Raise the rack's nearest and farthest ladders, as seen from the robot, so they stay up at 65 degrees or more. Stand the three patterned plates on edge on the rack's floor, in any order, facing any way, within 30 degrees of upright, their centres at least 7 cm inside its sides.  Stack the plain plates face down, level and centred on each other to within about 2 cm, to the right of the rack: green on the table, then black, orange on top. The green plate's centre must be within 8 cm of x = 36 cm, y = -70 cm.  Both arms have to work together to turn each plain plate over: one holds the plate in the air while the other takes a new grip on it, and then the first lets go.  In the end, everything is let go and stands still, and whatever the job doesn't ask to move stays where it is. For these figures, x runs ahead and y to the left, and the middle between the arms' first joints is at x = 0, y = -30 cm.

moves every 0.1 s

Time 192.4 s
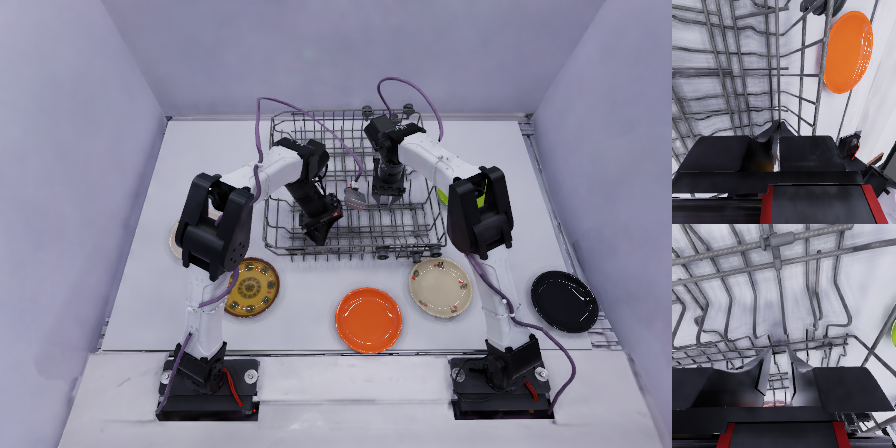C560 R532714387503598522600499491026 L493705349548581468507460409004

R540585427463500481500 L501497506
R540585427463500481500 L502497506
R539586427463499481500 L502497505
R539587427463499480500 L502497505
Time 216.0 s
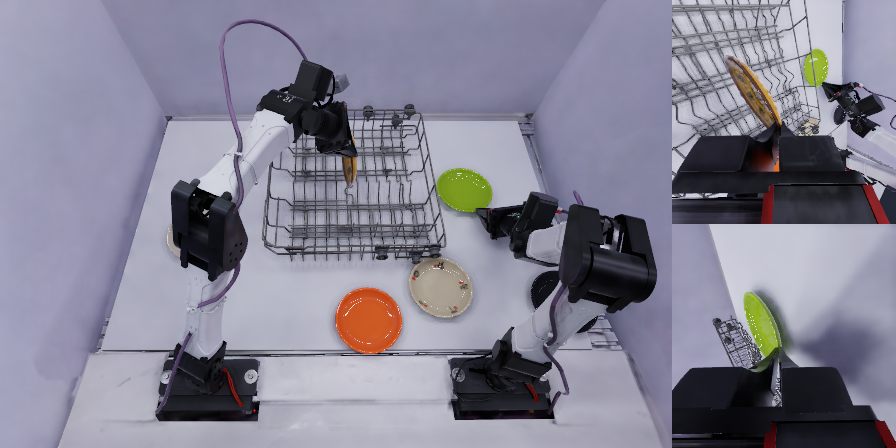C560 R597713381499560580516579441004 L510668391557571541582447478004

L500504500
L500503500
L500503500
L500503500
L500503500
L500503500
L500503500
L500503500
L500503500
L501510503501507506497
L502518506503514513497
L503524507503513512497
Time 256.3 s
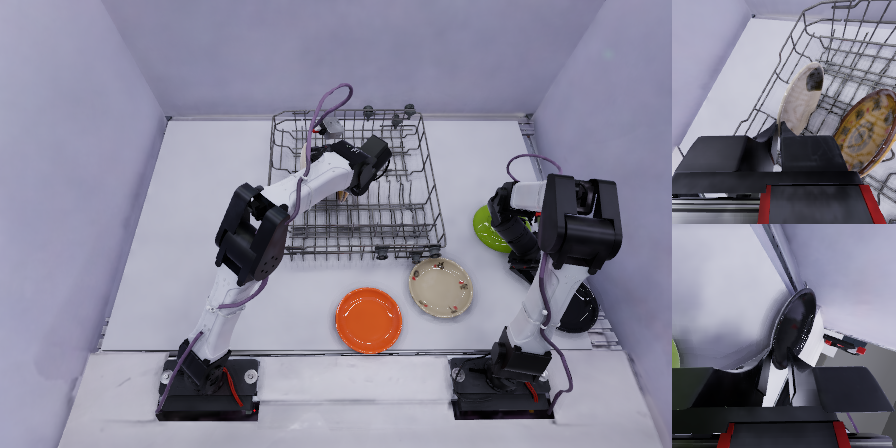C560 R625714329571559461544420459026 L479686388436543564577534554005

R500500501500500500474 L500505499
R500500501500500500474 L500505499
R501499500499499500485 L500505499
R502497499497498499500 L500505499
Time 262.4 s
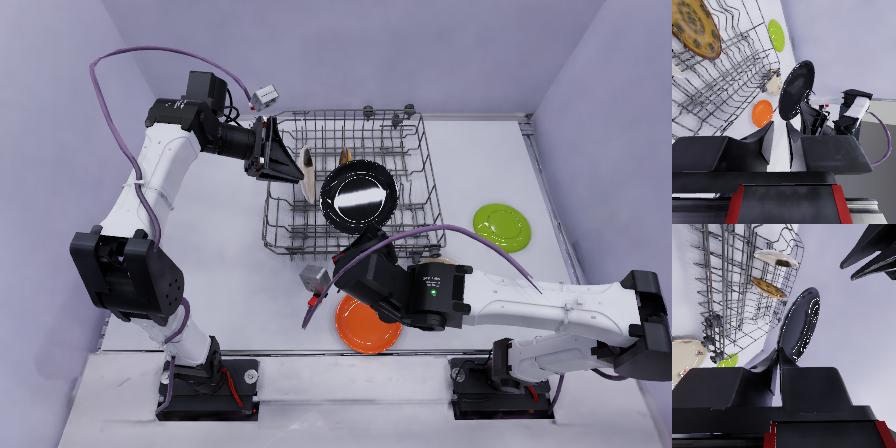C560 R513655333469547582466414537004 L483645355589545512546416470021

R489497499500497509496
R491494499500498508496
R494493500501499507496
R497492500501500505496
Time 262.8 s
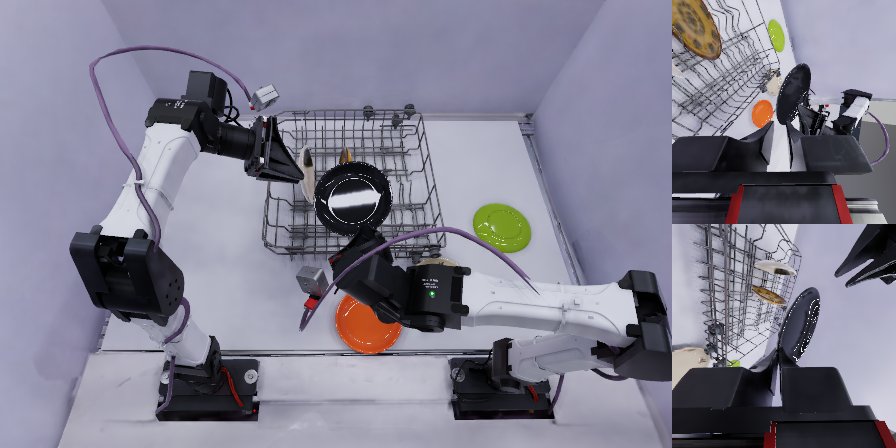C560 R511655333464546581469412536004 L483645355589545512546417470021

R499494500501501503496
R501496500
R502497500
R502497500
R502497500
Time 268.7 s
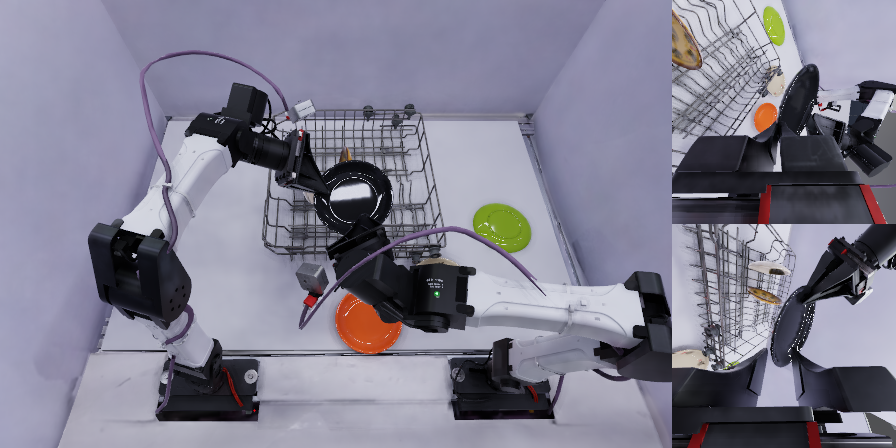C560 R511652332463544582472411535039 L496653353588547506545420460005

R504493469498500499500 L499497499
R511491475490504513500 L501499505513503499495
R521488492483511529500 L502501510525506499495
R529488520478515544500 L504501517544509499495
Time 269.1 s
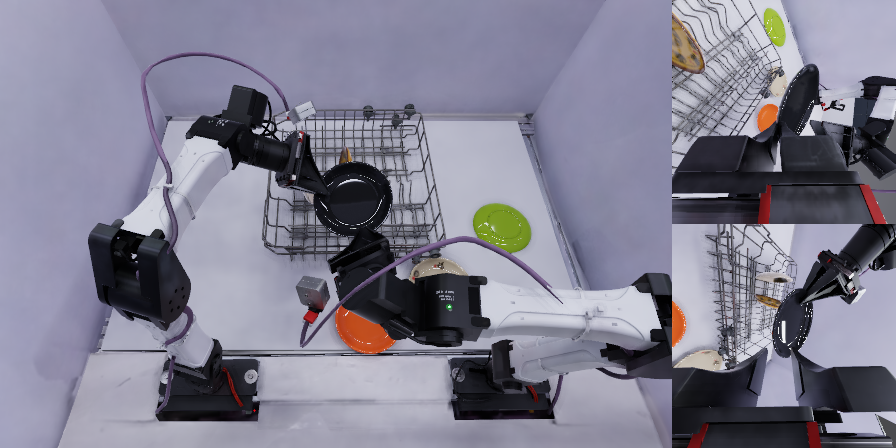C560 R512649326458545579484411542039 L496654354588546507544423453005

R528490534475515553500 L506497524559510499495
R522490538478509556500 L508487528571510500495
R513489535482504558500 L509478533577510500495
R506483527489498554500 L508468535580507500495
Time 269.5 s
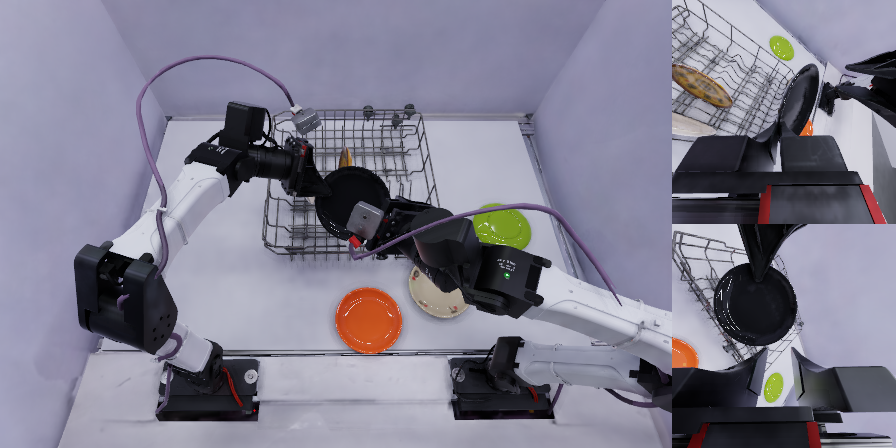C560 R524645338452536580532422554039 L497656356590540518537452420005

R503474521494494550500 L506463536581505501495
R500472512499492541500 L504460530575502501495
R499472507501492534500 L503455526569500500495
R493483501501492522500 L501456521557499500495
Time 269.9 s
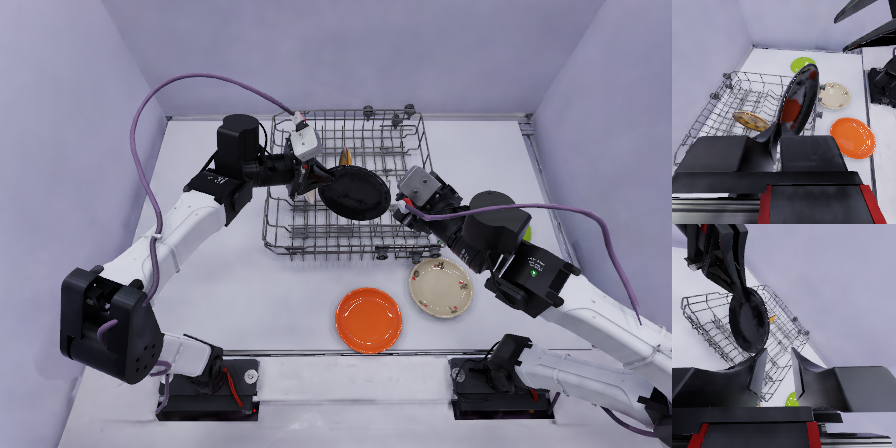C560 R530636345441513580562444555039 L498651362592522532529515406005

R491493499499493513500 L500458517547498499495
R491500499498495507500 L500466514534497499495
R494505500498496504500 L500475511523496499495
R496506501498498503500 L500481509515496499495
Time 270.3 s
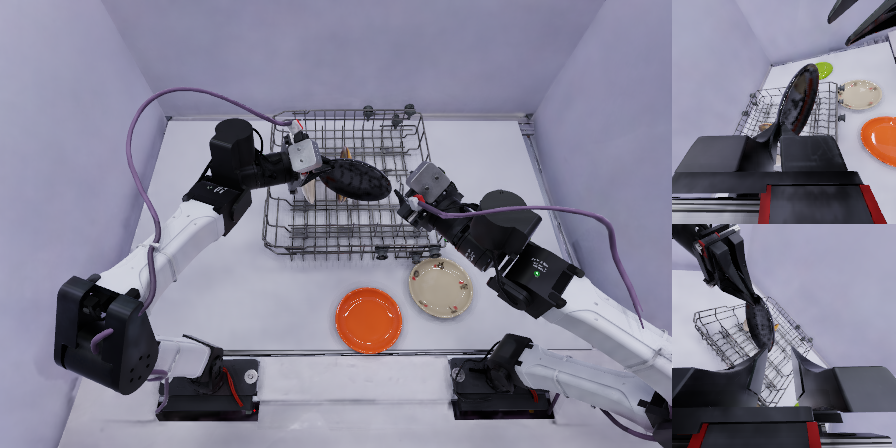C560 R528633345437507577564448557039 L498645364593512536529539412005

R497507502498498502500 L500485508511496499495
R498507501 L499487507509497499495
R498504501 L499488507509497499495
R498503501 L499489505507497499495
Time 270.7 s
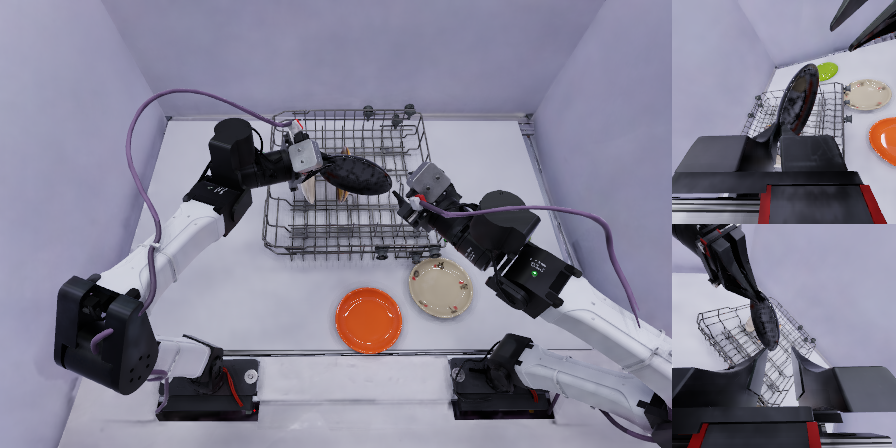C560 R528635345436507576564450559039 L498643365592510538530544415005

R499502501 L499492503505498499495
R500502501 L500495502503499500495
R500502501 L500498501
hold
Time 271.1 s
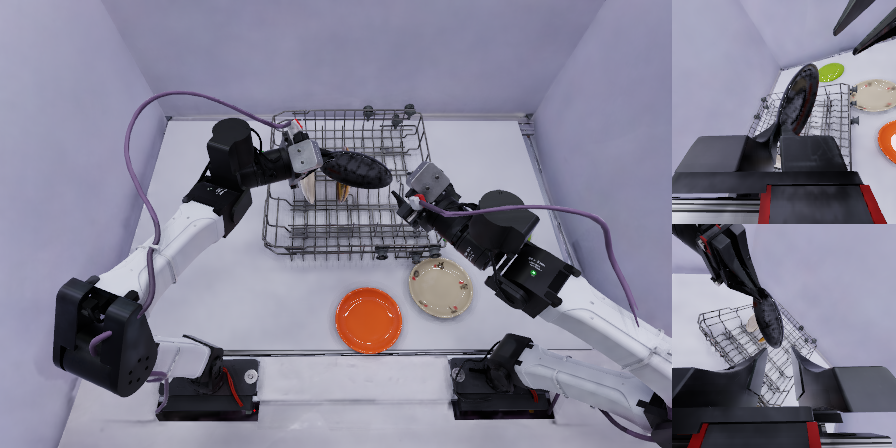C560 R527635345436507576564451559039 L498641366591508540532547418005

hold
hold
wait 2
R495504510499501498500
R488507520499502496500
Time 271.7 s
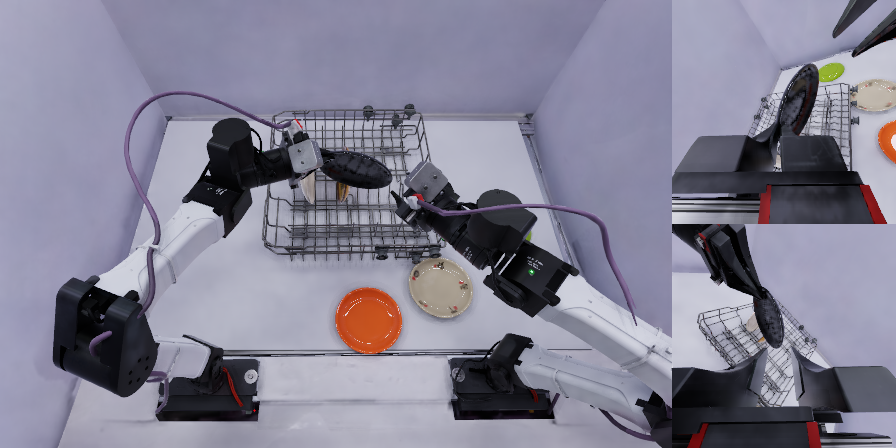C560 R527635345436508576564451559039 L498641366591508540532547418005

R483509529498503494500
R481502532500503494500
R484488529503502497500
R487478525506502499500
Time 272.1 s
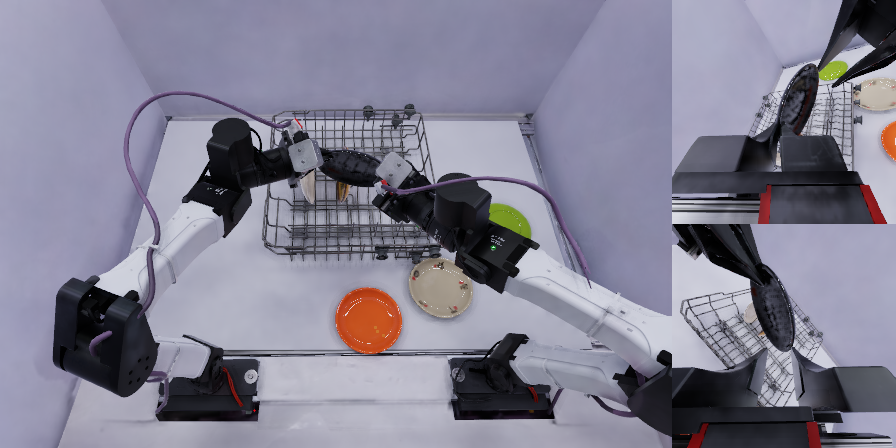C560 R521646355440521577561449561039 L498642367591508541533548418005

R489476519506501501500 L503500496
R491479513506500501500 L502499497
R495478508505500501500 L501499499
R498477505506500502500
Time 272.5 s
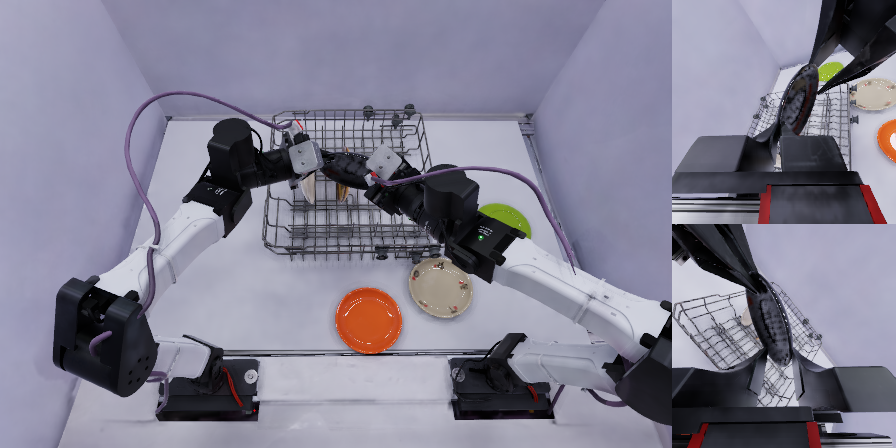C560 R519646358441521578560448561039 L498642366592509539531547417005

R498476504505500502500
R499478503505499502500
R499479503505499502500
R499479503505499502500
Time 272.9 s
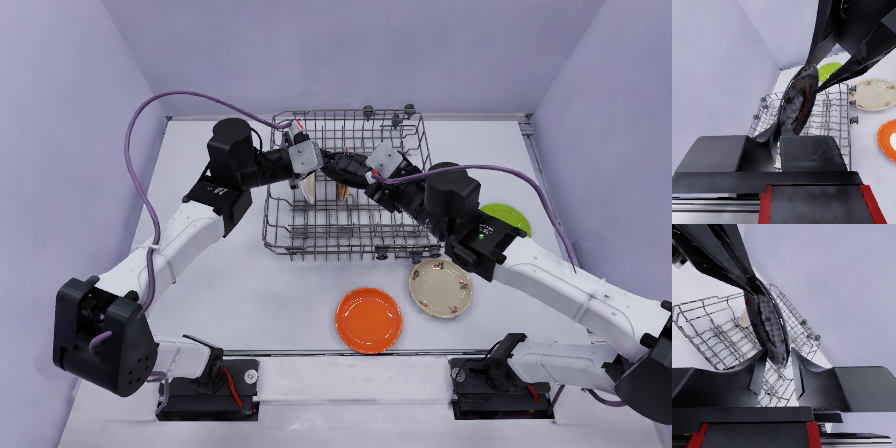C560 R519644359441520578561447560039 L498641366592508539531547418005

R498482502504500502500
R498487501503500501500
R499494500
hold
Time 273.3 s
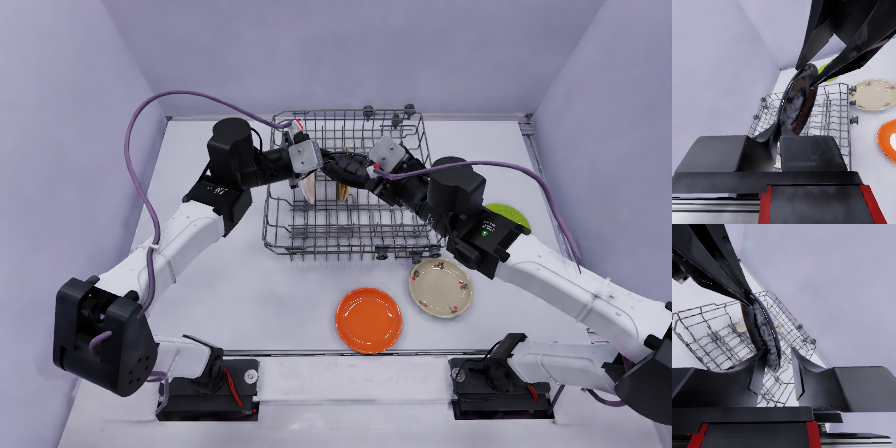C560 R519640360440516579561446558039 L498641366592508539531547417005

R499502499
R499502499
R499502499
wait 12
R501501500500500500461
R501501500500500500461
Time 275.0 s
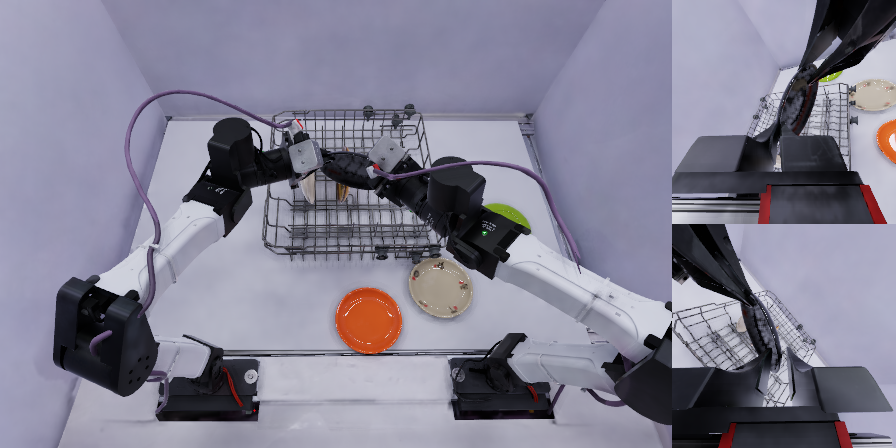C560 R519640360440516579561446558015 L498642366592508539531547417005

R501501500500500500475
hold
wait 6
L500500500500499500521
L500500500500499500521
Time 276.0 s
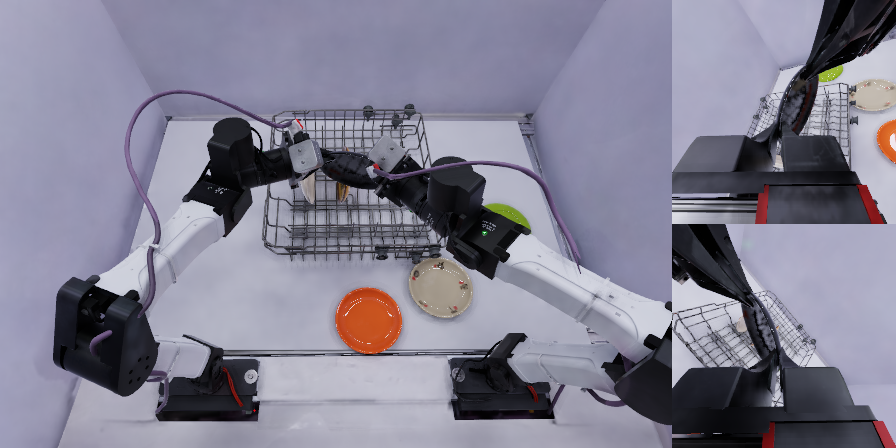C560 R519640360440516579561446558005 L498641366592508539531547417015

L500500500500499500519
hold
hold
hold
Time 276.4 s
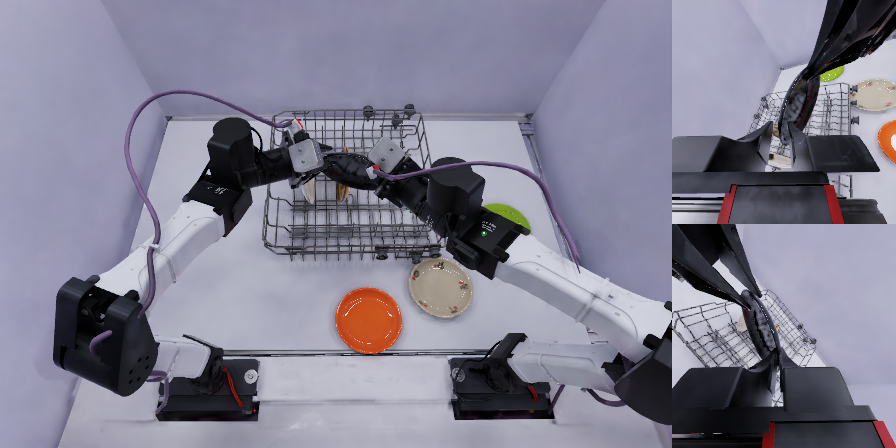C560 R519641360440517578561446558005 L498641366591508540532547418025

hold
L485496491
L470492482499501500500
R511500512502501497496 L473508462481499496500
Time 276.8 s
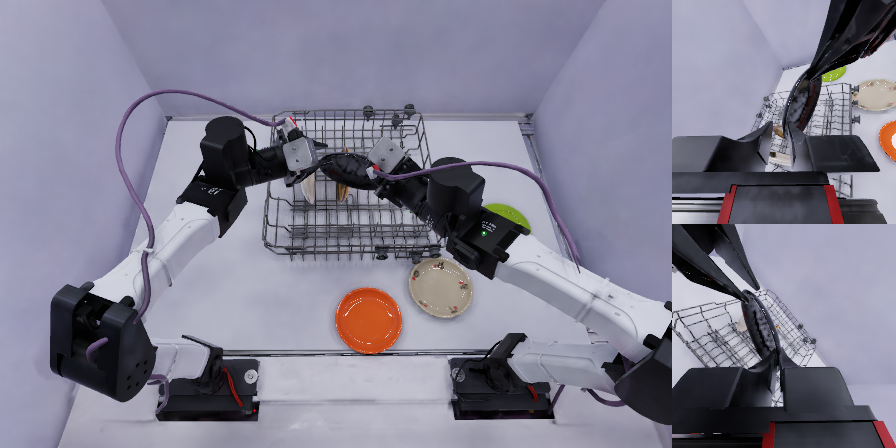C560 R519640360440517578561446558005 L494638365591507542534547419025

R522501525503502494496 L483530444463498494500
R540509540506505487496 L505559435445495492500
R551515549508507481496 L518578435433493492500
R555520549510508476496 L521588437428488494500
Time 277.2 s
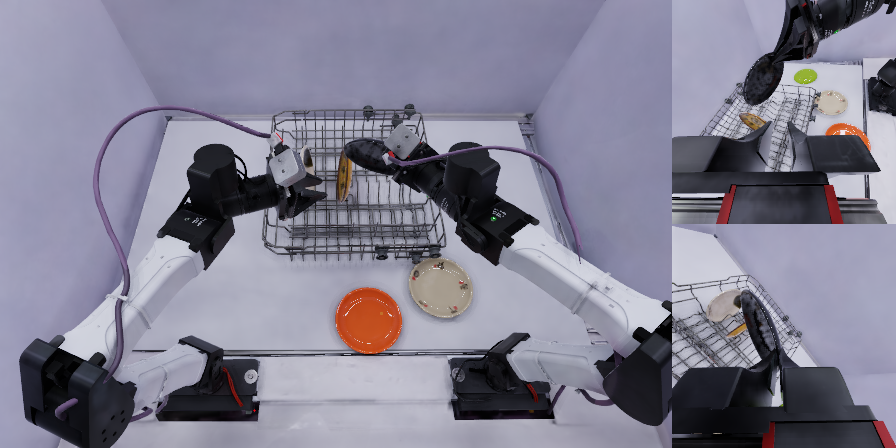C560 R533643372449519584559436550005 L495647347591515539538509408025

R557522547511507473496 L517590439426483496500
R561520543512506472496 L509586438428477498500
R565516541512506472496 L504582436430473500500
R568513536512506471496 L496580437433468503500
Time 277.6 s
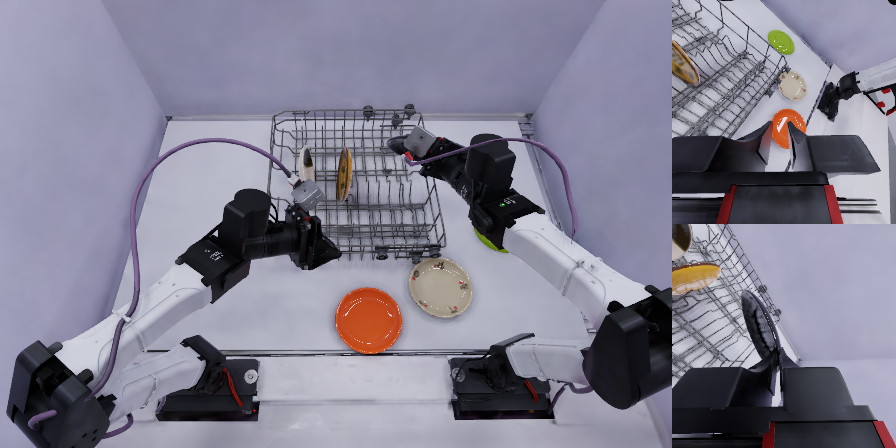C560 R554652384465525590544419540005 L501669326585539535551452428025

R568511532511506471496 L491580438436465505500
R570512524509505471496 L482581442440461508500
R572513518508505471496 L476582445444458510500
R574513507506504472496 L478577459455461511500
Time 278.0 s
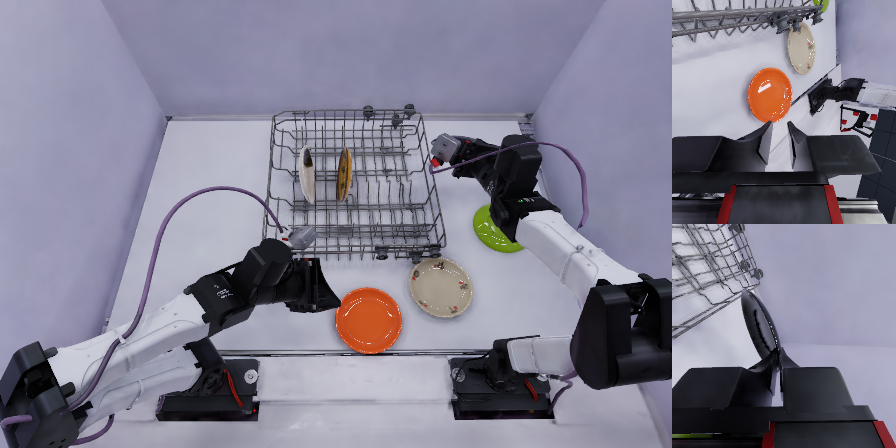C560 R579658391481528594523408532005 L499689307572562531569430480025

R574514500505504473496 L482572471465464511500
R567514483504502477496 L490558488478474509500
R561514470504500481496 L497546498487482506500
R541514453505497489496 L500526505495489502500
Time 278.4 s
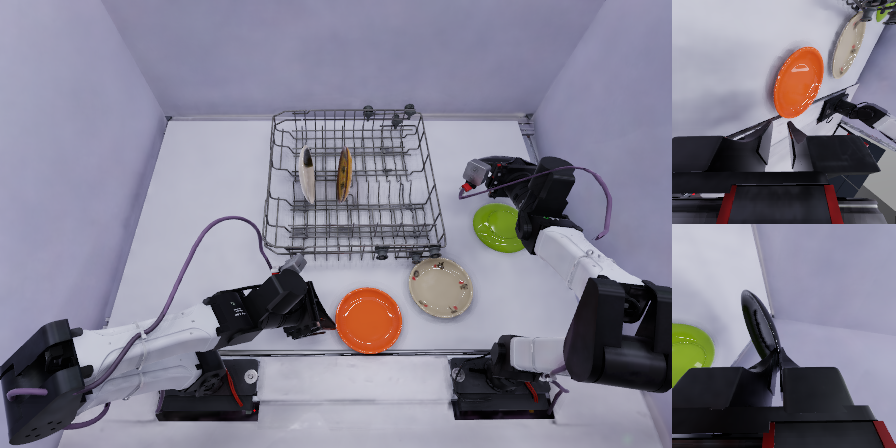C560 R603669384494534594507406534005 L497705301558576530576436513025

R524509444507495495496 L501514504499494500500
R506510455508493499496 L499507502
R498517469507493500496 L497509499
R495520487505493500496 L494511497
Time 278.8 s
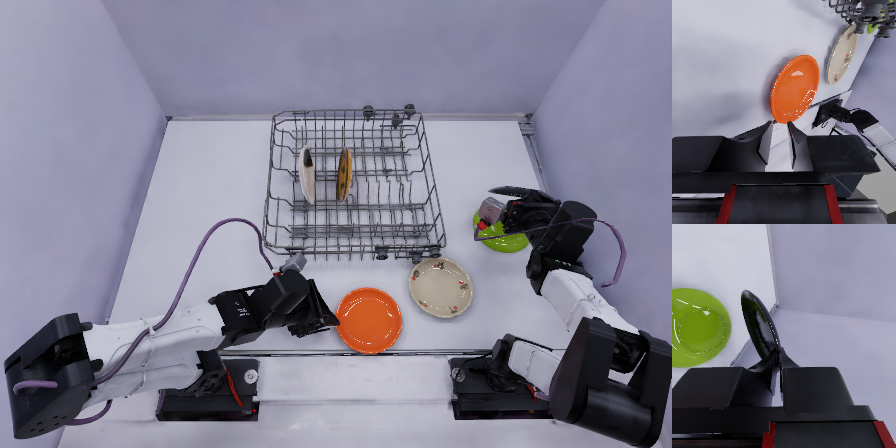C560 R608677368493531595505405531005 L498705303559574532573434516025

R495520496504495500496 L493512496499500503500
R497507502505496499496 L493512496499500504500
R499496504506498499496 L495508497
R500490504505498499496 L498504499
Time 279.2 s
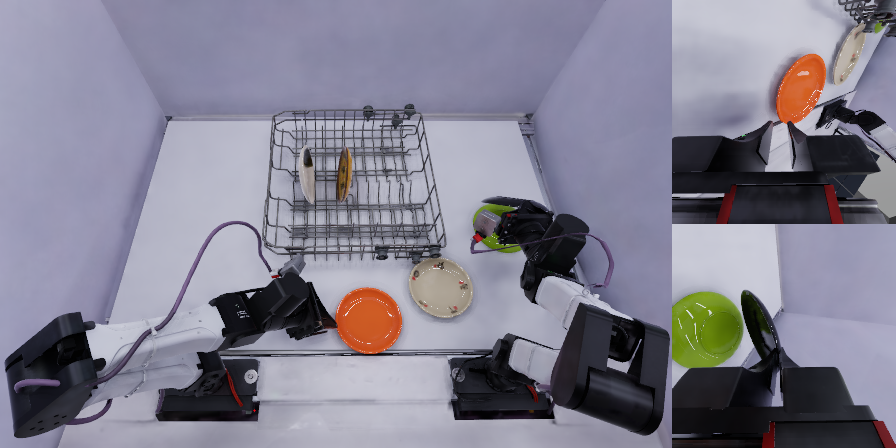C560 R607682367490530595504405530005 L497708302557575532575436516025

R500490504504499499496 L498502499
R500494503 L499502499
R501495502
R500496502
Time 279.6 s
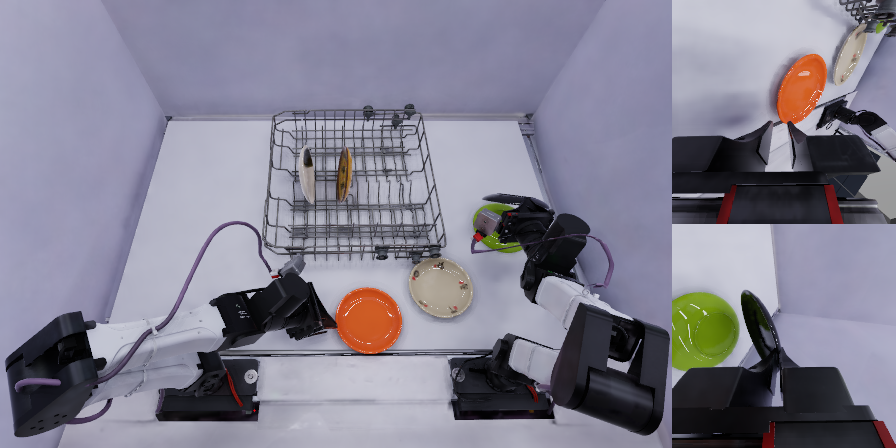C560 R606680367490528595503404528005 L497708302557575532575436516025

R501497502
R501498501
hold
hold
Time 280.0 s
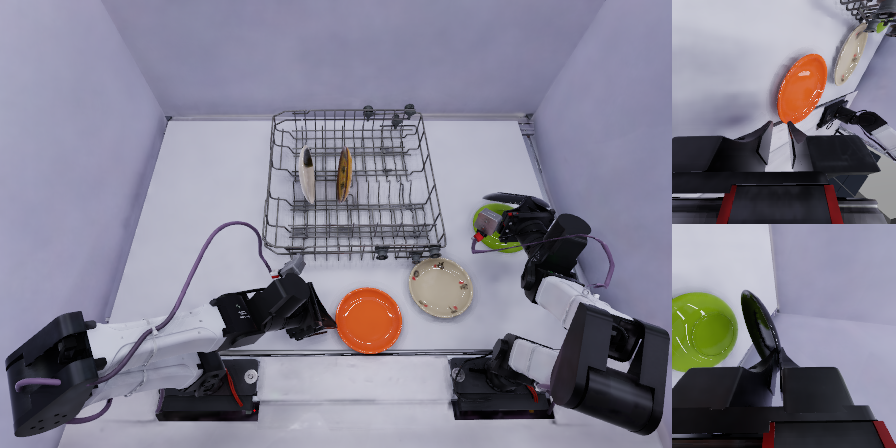C560 R607680367489527596503404528005 L497708302557576532575436516025

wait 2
R501506501 L509500508501501497500
R501513501500499501496 L518499517503502493500
R502516501500498501496 L523502517502502493500
R501518499 L525500514503502493500
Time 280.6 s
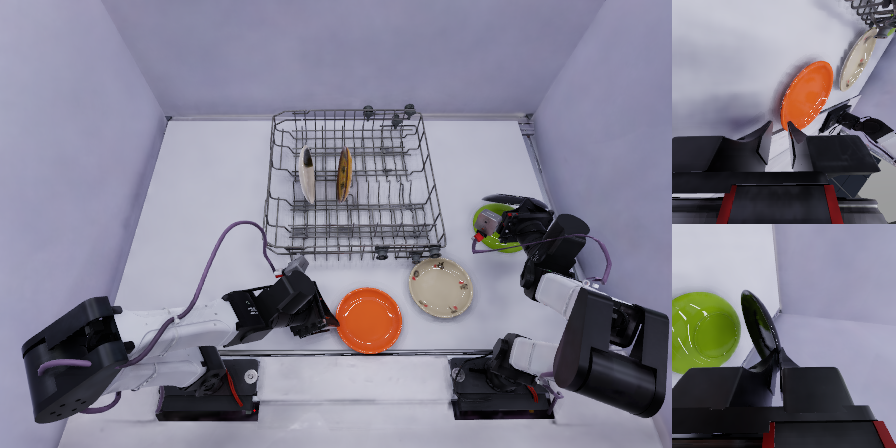C560 R608683369489528595504404529005 L499713304555577531576438519025

R499515497501497500496 L524496511505501494500
R497512496502497500496 L522495513506498495500
R497507496 L520492512505498495500
R497503496 L519490513505498494500
